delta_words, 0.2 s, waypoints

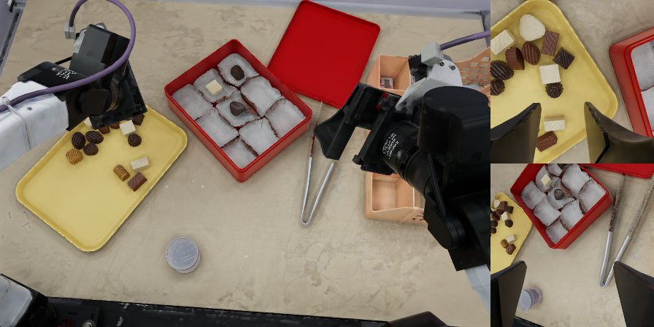R 154 545 274, -28 56 78, 90 43 2, 87. L -221 698 398, -11 83 55, 94 -9 33, 45. Camera 808, 1 92 39, 100 -1 0

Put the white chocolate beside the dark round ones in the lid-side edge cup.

R right 0 L left 14 down 24 away 7 tipaway 1 ccw 6 close 1
